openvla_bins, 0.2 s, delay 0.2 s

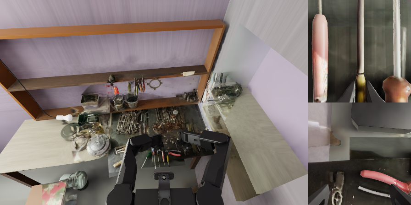R 242 403 1219, 3 91 42, -99 7 -8, 70. L 33 451 1305, 3 92 39, -99 7 -9, 12. Camera 1273, 1 -69 -72

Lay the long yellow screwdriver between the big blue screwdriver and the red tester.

128 128 128 128 128 128 179 128 128 128 128 128 128 67
